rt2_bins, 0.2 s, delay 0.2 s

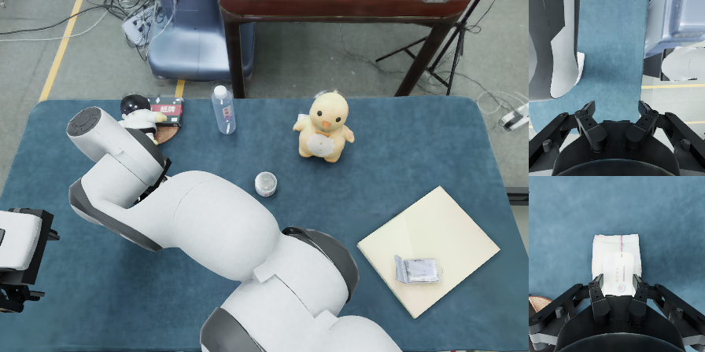R 557 249 36, -4 -10 -99, -92 38 0, 57. L 326 329 303, -3 2 -100, -100 2 3, 85. Camera 245 -33 851, 39 -1 -92, -2 -100 0

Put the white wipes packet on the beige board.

0 128 120 149 128 128 128 205 128 128 128 128 128 128 0
